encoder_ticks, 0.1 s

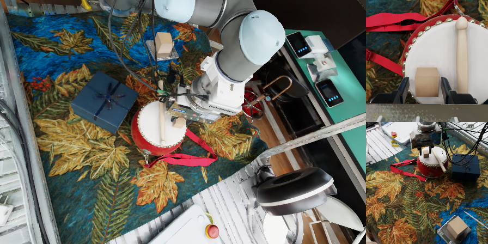R joints -11 -74 83 -99 -90 15, 610 -5 139, -1 0 -100, -44 -90 0, 44. Camera 772 -317 668, -24 50 -83, 38 84 40
1921,1207,2995,921,1026,2223,44

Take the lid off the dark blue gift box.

1921,1204,2970,950,1026,2223,44
